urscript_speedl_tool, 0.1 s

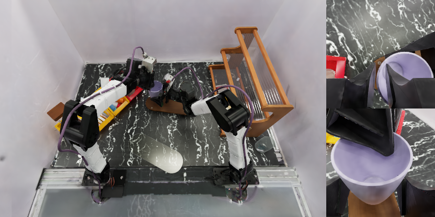R -60 739 537, -92 5 40, 40 0 92, 71. L -75 695 568, 48 61 64, 84 -10 -53, 12. Camera 849, -2 86 51, 100 2 0

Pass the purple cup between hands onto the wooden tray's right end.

speedl(in_tool([0.000, 0.000, 0.000, 0.00, 0.00, 0.00]), a=5) # right
rq_move(169) # right
speedl(in_tool([0.002, 0.005, -0.004, 0.01, -0.04, 0.01]), a=5) # left
rq_move(160) # left
